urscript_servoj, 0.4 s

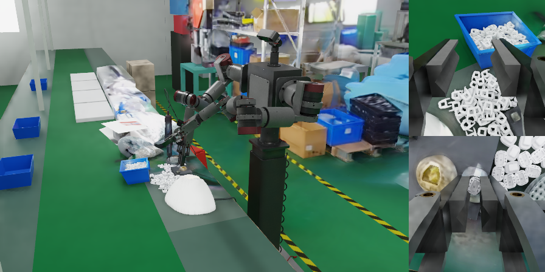R joints 154 -101 -103 -56 8 106 21, 428 -92 44, 20 5 -98, 25 -97 0, 9. L joints -8 68 17 -105 -36 61 -97, 542 57 234, 68 -39 -62, -46 -89 5, 31. Camera 944 1674 869, -32 -88 -34, -94 35 0
servoj([2.6936, -1.7606, -1.8049, -0.9745, 0.1333, 1.8559, 0.3699]) # right
rq_move(227) # right
servoj([-0.1313, 1.1903, 0.3043, -1.8325, -0.6207, 1.0607, -1.6983]) # left
rq_move(160) # left

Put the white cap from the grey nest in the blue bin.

servoj([2.7270, -1.7697, -1.8158, -1.0134, 0.1153, 1.8851, 0.3835]) # right
rq_move(255) # right
rq_move(161) # left
